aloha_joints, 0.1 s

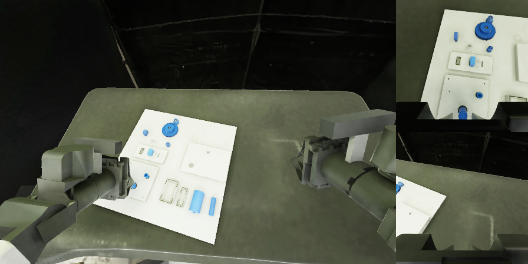R joints -3 68 53 -24 -10 -8, 332 -248 159, 78 12 -62, 16 -99 1, 30. L joints -8 76 46 -23 0 0, 308 209 71, 59 -8 -80, -13 -99 0, 32. Camera 189 -28 543, 51 5 -86, 1 -100 -5
[-0.137, 1.335, 0.810, -0.407, -0.003, -0.005, 0.44, -0.060, 1.178, 0.917, -0.420, -0.168, -0.143, 0.41]

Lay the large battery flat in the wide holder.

[-0.184, 1.289, 0.864, -0.491, -0.022, -0.042, 0.65, -0.060, 1.178, 0.917, -0.420, -0.168, -0.143, 0.41]
